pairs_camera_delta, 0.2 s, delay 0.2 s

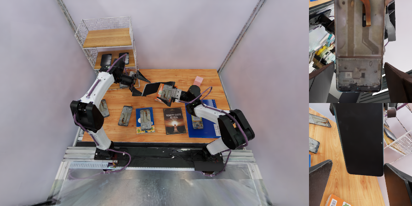R 36 -77 743, -98 -21 2, 20 -96 -18, 83. L -48 -84 696, 93 24 29, 35 -85 -40, 76. Camera 864, -1 -51 -86

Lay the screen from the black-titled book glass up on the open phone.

R: position x=-17 y=-13 z=-1 rotation rx=+3.8 ry=-1.6 rz=+0.3 grip=+1 | L: position x=-1 y=-1 z=+0 rotation rx=+0.0 ry=+0.0 rz=+0.2 grip=-14
